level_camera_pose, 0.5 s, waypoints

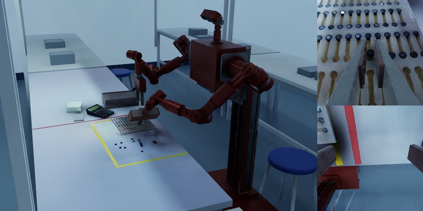R -122 768 2186, 2 100 3, -32 -3 95, 94. L -117 810 1934, -26 64 72, 94 1 33, 9. Camera 839, 0 34 94, 100 0 0
R470692797502600503468497595094 L471703733474564572594501533009

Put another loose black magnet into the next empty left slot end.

L471704733474564572594500533000
